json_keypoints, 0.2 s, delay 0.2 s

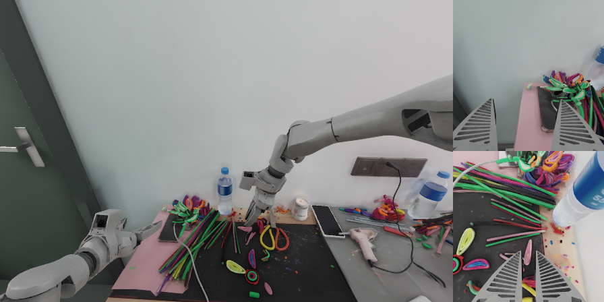R 548 -60 54, 4 30 -95, 99 -13 0, 23. L 499 320 97, 88 -8 -47, -9 -100 0, 118. Base. Camera 41 27 615, 89 0 -46, 0 -100 0
{"right": {"points": [543.2, -96.5, 168.6, 526.8, -57.2, 54.3, 569.8, -62.6, 54.5]}, "left": {"points": [393.8, 329.1, 153.0, 493.0, 250.8, 96.4, 505.4, 388.7, 96.8]}, "base": [0.0, 0.0, 0.000]}

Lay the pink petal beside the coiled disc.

{"right": {"points": [541.4, -96.9, 166.0, 524.8, -57.6, 51.8, 568.3, -63.1, 52.0]}, "left": {"points": [393.7, 329.1, 153.4, 492.9, 250.8, 96.7, 505.4, 388.7, 97.1]}}
